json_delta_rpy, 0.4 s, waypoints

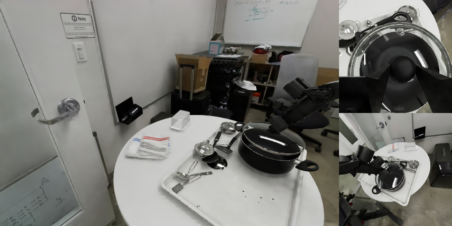R 527 -152 191, 48 -14 -87, -28 -96 0, 41. Camera 438 609 588, 61 -64 -47, -72 -69 0

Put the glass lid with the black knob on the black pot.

{"arm": {"position": {"x": 1.5, "y": -0.6, "z": -6.5}, "rotation": {"roll": -0.3, "pitch": -0.1, "yaw": -0.6}, "grip": 0.35}}
